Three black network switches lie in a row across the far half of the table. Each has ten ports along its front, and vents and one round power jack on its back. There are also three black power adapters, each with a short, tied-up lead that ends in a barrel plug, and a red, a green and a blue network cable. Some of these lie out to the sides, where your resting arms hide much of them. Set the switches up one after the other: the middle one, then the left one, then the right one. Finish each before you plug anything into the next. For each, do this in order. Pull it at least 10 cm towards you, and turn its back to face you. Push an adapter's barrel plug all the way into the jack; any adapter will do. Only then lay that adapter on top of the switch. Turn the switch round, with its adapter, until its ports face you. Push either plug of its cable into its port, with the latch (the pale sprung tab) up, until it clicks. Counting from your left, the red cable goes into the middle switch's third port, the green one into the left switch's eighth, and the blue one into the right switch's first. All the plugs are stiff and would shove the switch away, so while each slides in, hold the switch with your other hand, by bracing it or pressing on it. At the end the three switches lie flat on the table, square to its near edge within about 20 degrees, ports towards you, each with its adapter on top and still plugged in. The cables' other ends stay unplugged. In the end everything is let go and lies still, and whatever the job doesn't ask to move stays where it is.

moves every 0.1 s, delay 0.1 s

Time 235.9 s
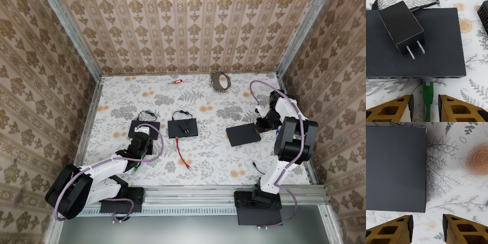C559 R596730372497600497596504527030 L448733365507572569599501489024

R501496493510470503500
R499496494510470504500
R497496494510469505500
R497496494510469505500
R497497494510469505500
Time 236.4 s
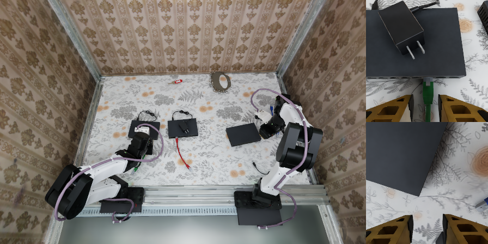C559 R598729367496600501583502556030 L448733365507572569599501489024

R496499495509471505500
R495502495509472505500
R493505499508479505500
R491507501506485505500
R491507505506490505500
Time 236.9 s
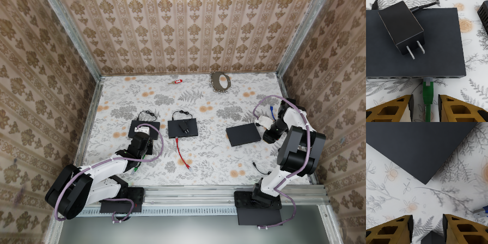C559 R599730363494600503563501577030 L448733365507572569599501489024

R491508505505493505500
R490511504504495505500
R490512503503496505500
R490512503503496505500
R490510502503497506500
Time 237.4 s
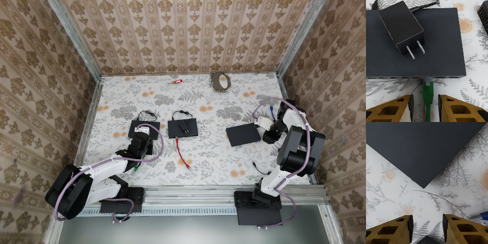C559 R599731364494600506559499580030 L448733365507572569599501489024

R490509502502497506500
R490508501502497506500
R490508501502497506500
R490508501501497506500
R491506501501498505500
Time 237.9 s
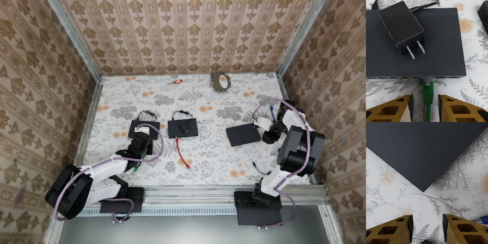C559 R599732364492599507558499581030 L448733365507572569599501489024

R494504501501499503500
R496502500
hold
hold
hold
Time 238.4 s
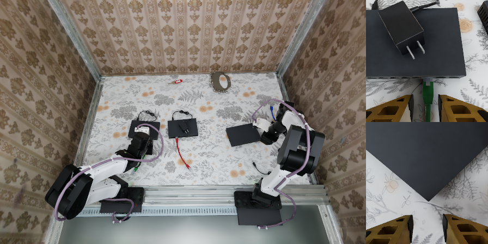C559 R597734365489599508557500582030 L448733365507572569599501489024

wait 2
R499508501499499500500
R498516502499498500500
R497522502
R497524502
R496509507503499498500
R495494511506500497500
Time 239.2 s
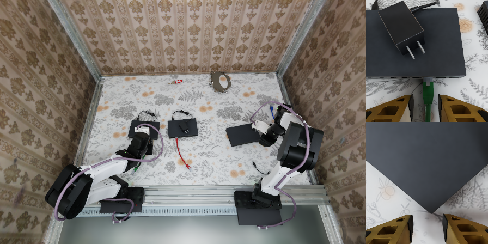C559 R596740364488599506557502582030 L448733365507572569599501489024

R488490509506502499500
R481489506505505501500
R472490503504507502500
R466491502503508502500
R460492502503510503500
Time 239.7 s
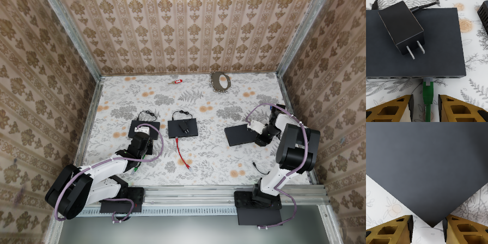C559 R590740365488599509557500582030 L448733365507572569599501489024

R458492503502512503500
R461492505503513502500
R463491507503514500500
R465491508504515500500
R466491510504516499500
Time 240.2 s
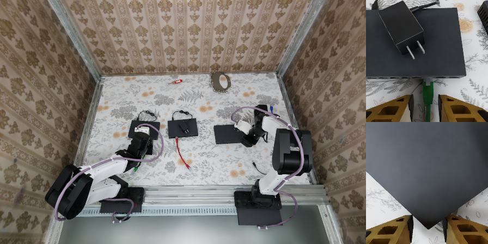C559 R573740364486599508563502577030 L448733365507572569599501489024

R469491515505515499500
R472491522506515499500
R484491521506512498500
R491493520505510498500
R494496517504509497500
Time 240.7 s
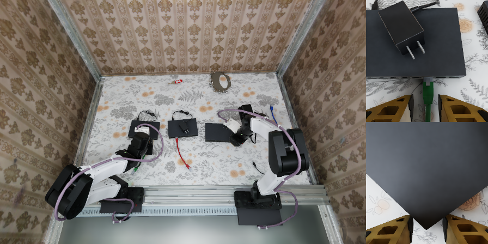C559 R561739366486598510571503570030 L448733365507572569599501489024

R497495515504507497500
R498491514504505497500
R500484511504503498500
R501479508504502498500
R501471504502501498500
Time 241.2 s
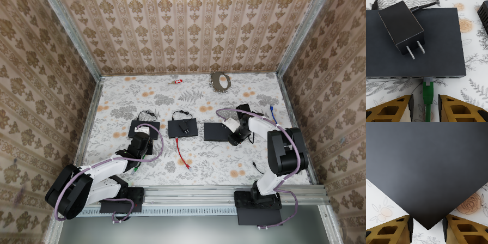C559 R560739367487599511574503567030 L448733365507572569599501489024

R502463500500501499500
R502467500
R502475499
R502485497
R502488498
